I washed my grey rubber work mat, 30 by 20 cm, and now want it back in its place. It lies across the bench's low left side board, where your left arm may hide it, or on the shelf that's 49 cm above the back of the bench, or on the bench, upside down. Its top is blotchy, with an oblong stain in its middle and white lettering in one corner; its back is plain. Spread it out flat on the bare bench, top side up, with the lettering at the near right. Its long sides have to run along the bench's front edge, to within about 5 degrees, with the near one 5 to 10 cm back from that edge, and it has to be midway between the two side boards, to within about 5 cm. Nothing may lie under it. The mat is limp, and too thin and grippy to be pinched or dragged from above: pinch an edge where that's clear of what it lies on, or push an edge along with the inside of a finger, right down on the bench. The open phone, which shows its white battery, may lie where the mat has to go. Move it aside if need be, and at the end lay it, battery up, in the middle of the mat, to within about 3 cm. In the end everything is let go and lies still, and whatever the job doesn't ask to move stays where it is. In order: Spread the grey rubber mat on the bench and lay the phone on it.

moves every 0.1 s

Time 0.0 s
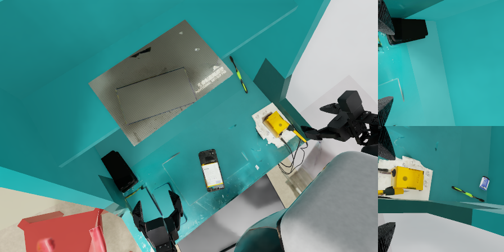C574 R604725321464582544575497566093e639673214 L472725257472557577594501533093e515653132

R498501501e500500500
R492502502501499501500e499501502
R484505505501498502500e498503503
R475507506502498503500e496504505
R466508509503497505500e495505506
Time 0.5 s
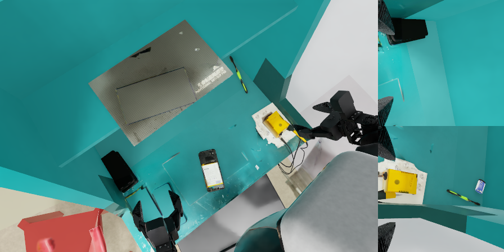C574 R597727323461580545573498568093e638674216 L472725257472557577594501533093e515653132

R458509509503496506500e494506508
R452509510504497507500e492508510
R444507509504497508500e492508511
R438507507504497509500e491509512
R433504506504498510500e490509513
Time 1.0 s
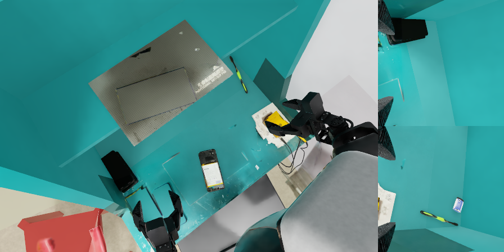C574 R571731328449570549571502571093e634678220 L472725257472557577594501533093e515653132

R431504502503499510500e489509514
R429501500503499511500e489509515
R429500496502500511500e488508515
R431500492500502510500e488508516
R433500488499503510500e488508517
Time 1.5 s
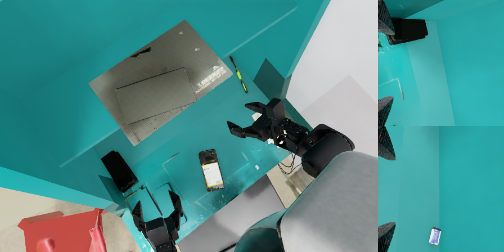C574 R536732327439558554572513568093e628682227 L472725257472557577594501533093e515653132

R437501485497504509500e488507516
R444505480495505507500e487506516
R450507478494506506500e488506516
R457513473493507504500e489505516
R465518470492507501500e489504516
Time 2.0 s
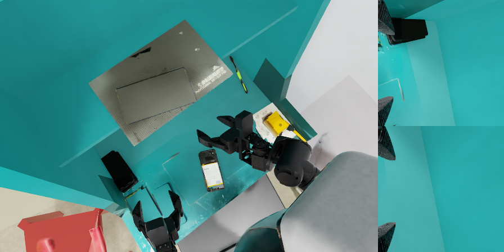C574 R512736317441557557579527556093e622685235 L472725257472557577594501533093e515653132

R472522467490506498500e488504515
R481525467490507496500e488503515
R488527466490507494500e490503515
R496531463490506492500e491502514
R504531465490506490500e491502513
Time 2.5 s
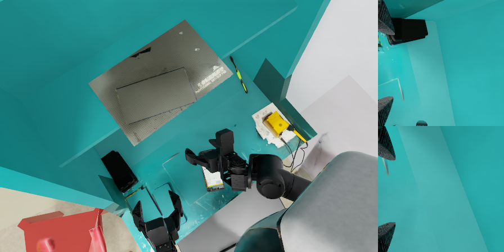C574 R507750300456573552589527538093e617686242 L472725257472557577594501533093e515653132

R510532466491506488500e491501513
R514529469492505488500e492501512
R518527471493504487500e493501511
R521524475494504487500e494500510
R520520479496503489500e495500509
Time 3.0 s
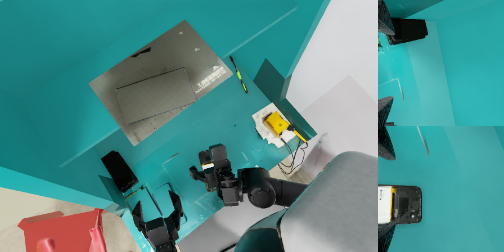C574 R517764285479587544596510526093e614687247 L472725257472557577594501533093e515653132

R520517483497503490500e496500507
R518513486497502491500e497500506
R512508491498501494500e497500505
R506504496499501497500e498500503
R503502499e499500501
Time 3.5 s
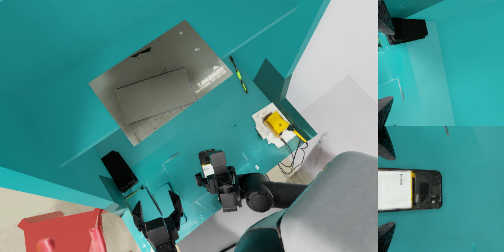C574 R523769279490591541597500523093e613687249 L472725257472557577594501533093e515653132

hold
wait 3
R499502500
R499503500
R498504500
R497504501
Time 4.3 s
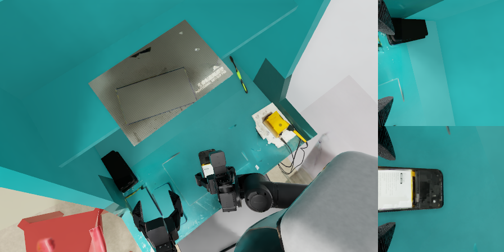C574 R523771280491591541597500522093e612687249 L472725257472557577594501533093e515653132

R498503500
R498502500e498500507
R498503500e498499508
R499504501
R499504500
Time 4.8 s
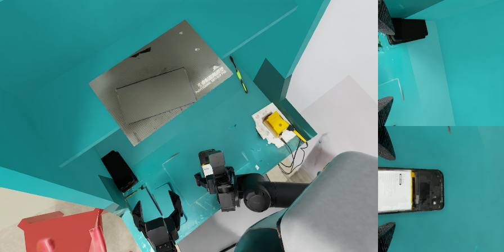C574 R523773280491591541597500522093e611686251 L472725257472557577594501533093e515653132

R499503500
R498501500
R499501500
R498501500e499499507
R498502500e499499508
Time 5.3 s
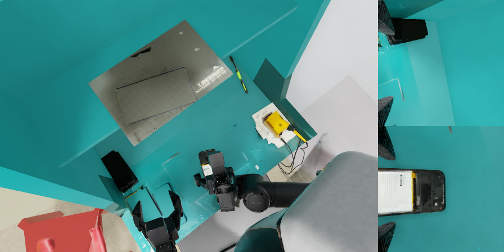C574 R522774279490591541598501522093e611686252 L472725257472557577594501533093e515653132

R500502501
R501502500
R501502500
R500503500
R500503500
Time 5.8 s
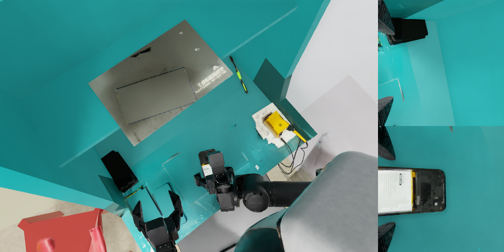C574 R523775280491591541598500522093e610686253 L472725257472557577594501533093e515653132

R500502500
R500500500
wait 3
R500497500500500500492
R500494500500499500492
R500494500500499500475
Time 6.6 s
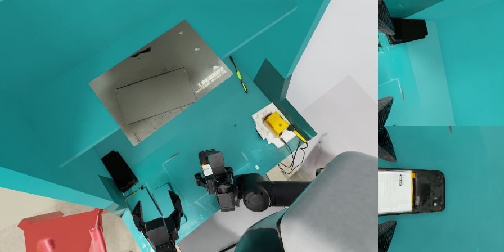C574 R522773280490591541597500523086e611686253 L472725257472557577594501533093e515653132

R500496501500500500478
R500498500500500500470
R501498499500500500480
R500499499500500500481
R500498499500500500481
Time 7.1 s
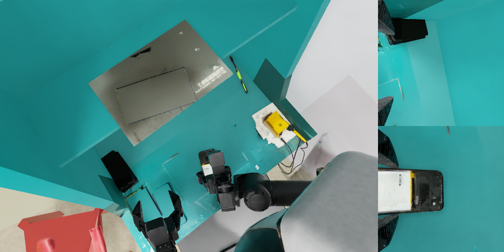C574 R523772280490591541597500523072e611686253 L472725257472557577594501533093e515653132

R500499499500500500481
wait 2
R500493499
R500486499
R499474499
R499464500e507498510
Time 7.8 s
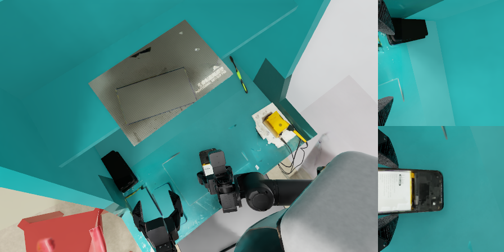C574 R523764279491591541597499523072e613686254 L472725257472557577594501533093e515653132

R498469501e505498509
R497477503
R499489501
R498496502
hold
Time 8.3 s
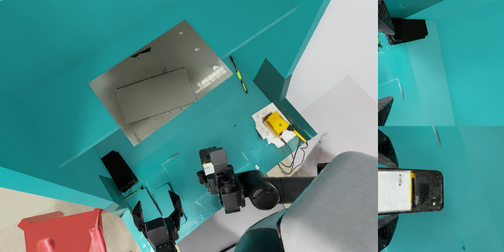C574 R523757279490591541597500523072e614686256 L472725257472557577594501533093e515653132

hold
hold
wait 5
R499500503501499500490e500500502
R495502513502496501490e500499508
R490505526504492502490e500497517
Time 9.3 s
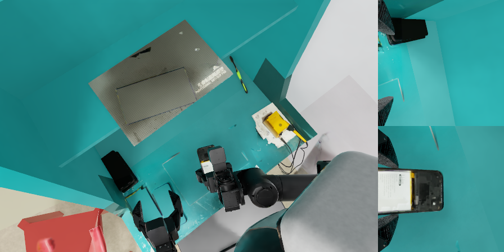C574 R520757282487590542596501527072e614685259 L472725257472557577594501533093e515653132

R489507541507489502490e500494526
R488507551508485501490e500491532
R489507559508483501490e500488537
R492506566507483500490e501485541
R498504572506483499490e501481543
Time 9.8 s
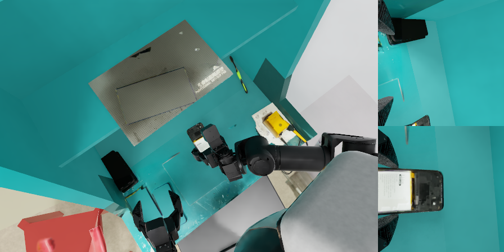C574 R514762308471585545584500555072e614679275 L472725257472557577594501533093e515653132

R503500573504484498490e501477543
R512496574503485497490e502474542
R517492572500487496490e503472540
R524488569499490495490e503471537
R526482564498493496490e504470533
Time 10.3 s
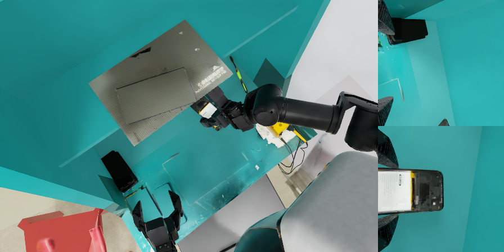C574 R521760340466587535567496574072e615667295 L472725257472557577594501533093e515653132

R528480555496494497490e505471528
R527479546496496498490e505474523
R524479538497499498490e504478518
R519483527497499498490e503484513
R511490516e502490507
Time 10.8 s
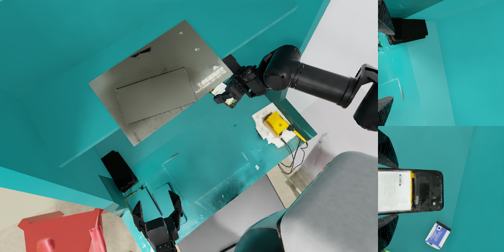C574 R532751357467591526562500578072e617656304 L472725257472557577594501533093e515653132

R505495509e502496503
R503499502
R502501500
hold
R502501500
R502501500
R502501500
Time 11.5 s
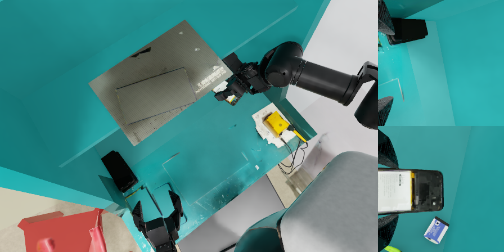C574 R533750359467591527562500578072e617655305 L472725257472557577594501533093e515653132

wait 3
Le500500500
L498498500501499499500e499500500
L495497501501498498500e498500500
L492495500502497497500e496500499
L490492502503497496500e494500499
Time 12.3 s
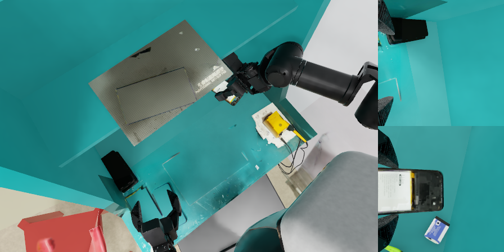C574 R533751358467591527562500578072e617655305 L470724257473556578593496536093e514653132

L488490502503496496500e493499499
L486488502504495495500e493499499
L486486503505495494500e492499499
L484484503505494493500e491499499
L484481504505494492500e489499499
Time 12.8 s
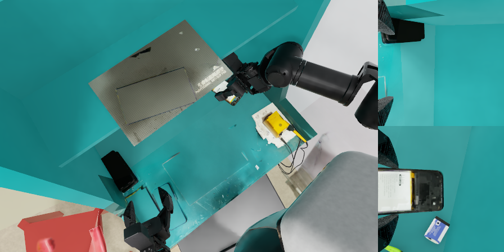C574 R533751358467591527562500578072e617655305 L465718258472554580588481544093e510653131

L483479505506495492500e489499499
L483477506506495492500e488499499
L484475506507494491500e488499499
L486472508507495491500e488498499
L487472508507495490500e487498499
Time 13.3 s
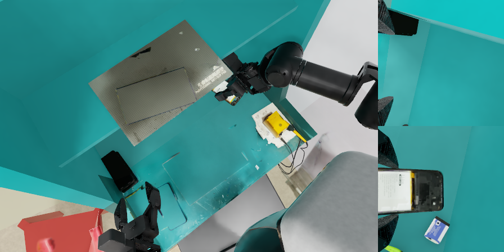C574 R533751358467591527562500578072e617655305 L458706261474549583577459548093e505652130

L489469509507496490500e487498499
L490467508508497490500e487497499
L492465509508497490500e487497499
L494465508507498489500e487497499
L498464509507499489500e487497499
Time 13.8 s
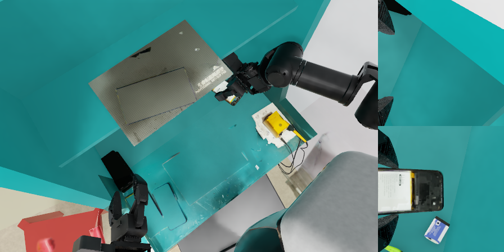C574 R533751358467591527562500578072e617655305 L456690266480543588563437545093e499651130

L499463509507499490500e487497499
L503462508507500489500e488496500
L505462508507501489500e488496500
L506463507506502490500e488497500
L508463506505503491500e488497500
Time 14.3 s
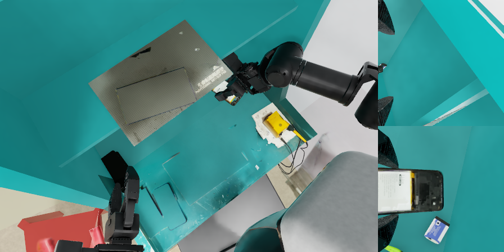C574 R533751358467591527562500578072e617655305 L459672270490536593547419536093e493649129

L509464505505503491500e489497500
L510466505505503492500e490496500
L511468504505503492500e491496500
L512470503504504492500e492497500
L512473501503504493500e492497500
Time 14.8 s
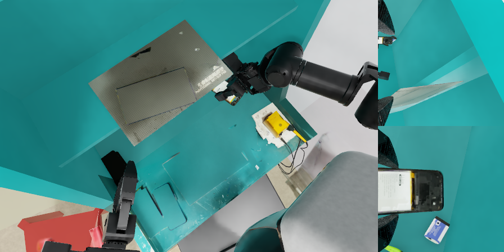C574 R533751358467591527562500578072e617655305 L466655271502529596534410527093e488647129

L511475501503504495500e494497500
L511479501503503496500e495498500
L509482501502503496500e496498500
L508486500501502496500e496498500
L505489500501502498500e497499500
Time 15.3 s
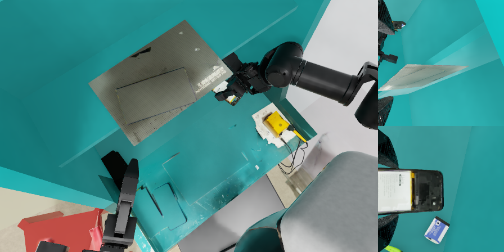C574 R533751358467591527562500578072e617655305 L471646272509525596527406522093e486646130

L503494500e499499500
L501498500e500500500
hold
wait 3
L500500503500500500489
L499501506500500500489
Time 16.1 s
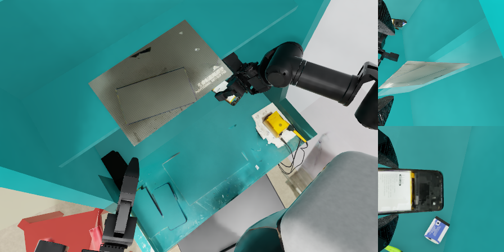C574 R533751358467591527562500578072e617655305 L471645272509524597527406521088e485646130

L499503510500500500470
L499504513500500500475
L500505515500500500462e487511511
L500505516500500500474e487512513
L501504518501500499479
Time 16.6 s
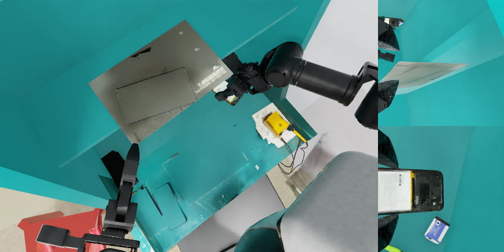C574 R533751358467591527562500578072e617655305 L470647278509524597528406521046e479650134

L502505520500500499490
L503506520500500499488
L504506519500501500491
L504501512500501500480
L503496506500501500483
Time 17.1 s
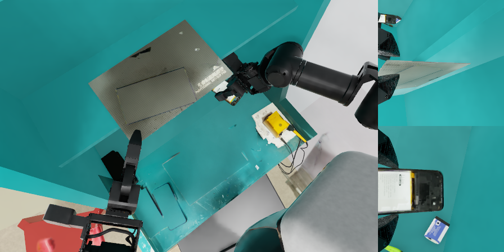C574 R533751358467591527562500578072e617655305 L471649287509524597527406521027e470652141

L502491503500500500482e498506506
L502489502500500500489e498507507
L502487501501500500491
L501488501
L500492501500500500494
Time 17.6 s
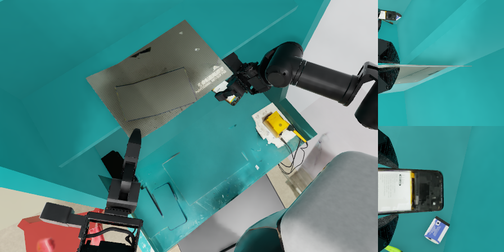C574 R533751358467591527562500578072e617655305 L472644288509524597527406521003e468654143

L500496501
L501495500501501499500
L503490499501502498500e502506503
L508478496503505496500e500506505
L510468495505507494498
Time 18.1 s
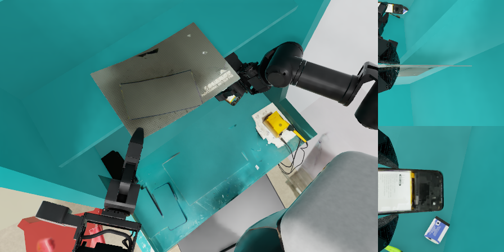C574 R533751358467591527562500578072e617655305 L475637287516521596523404517002e468655145

L512464492505508494498
L514462489505510494498
L517471485505511495498
L516481482504511495498
L517492478502512496498
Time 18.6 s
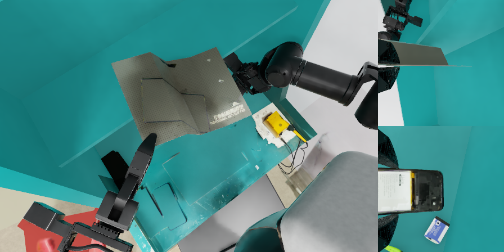C574 R533751358467591527562500578072e617655305 L485623279537511592515401506002e466654145

L516500476501512497498
L517504475500512497498
L518505475500512497498
L518506475500512497499
L517506475500512497498e498483488
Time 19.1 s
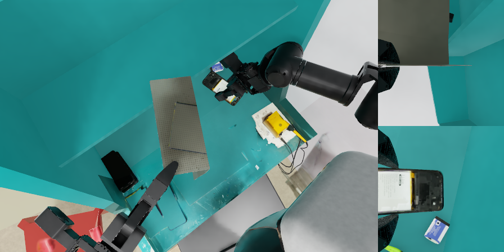C574 R533751358467591527562500578072e617655305 L496624265558508581511401501002e469653143

L516513480500510497498e498482488
L516521484499509498498
L514529491499506498498
L511533497500503498498
L507525500e504498496
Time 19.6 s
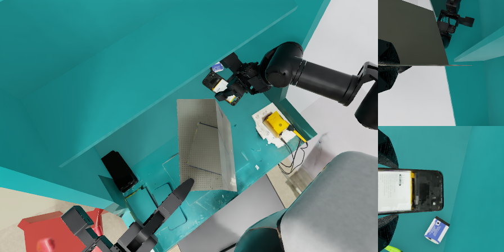C574 R533751358467591527562500578072e617655305 L503637260567506574510400500002e471652140

L506524502e502497497
L507531502
L507529502
L504517502
L503514502
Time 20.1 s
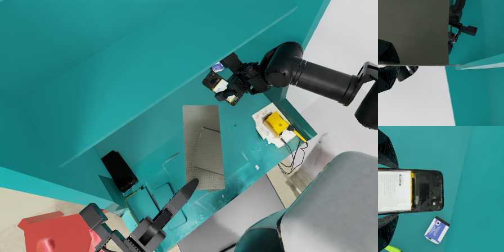C574 R533751358467591527562500578072e617655305 L505649261567507574510400500002e475654140

L503514502
L503513502
L503510502
L503508501
L502506501
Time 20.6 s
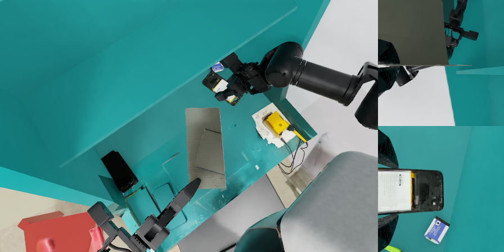C574 R533751358467591527562500578072e617655305 L507655262567507574510400500002e478658141

L501506501
L501506501
L502506501
L502504501
hold
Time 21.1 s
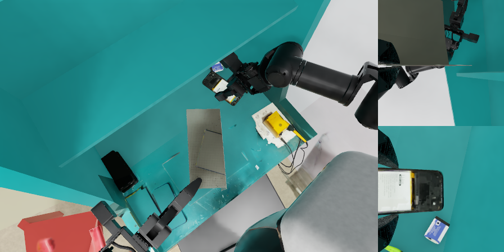C574 R533751358467591527562500578072e617655305 L508658262567507574509400500002e480660142

hold
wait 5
L502506501
L504511503500498500498
L508520505500494499498
L512527507500492499498
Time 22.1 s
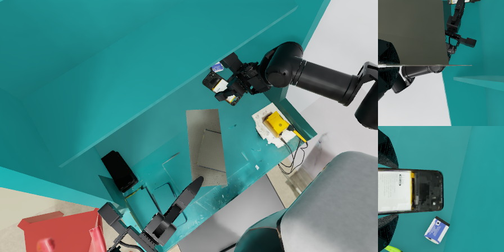C574 R533751358467591527562500578072e617655305 L509664263564507576510400500002e485663142

L510518504500495499498
L511518504500495499498
L512527506500493500498
L515530508500492498498
L509516505500495498498e518494494
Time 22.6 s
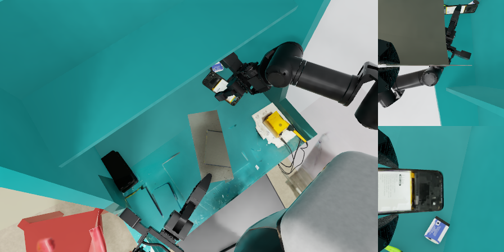C574 R533751358467591527562500578072e617655305 L515678267554506584509400502002e508669145

L509517505500494498498e513489489
L514528504500494500498
L517531506500492498498
L518527509500492498498e528490496
L521526510499492499498e519487492
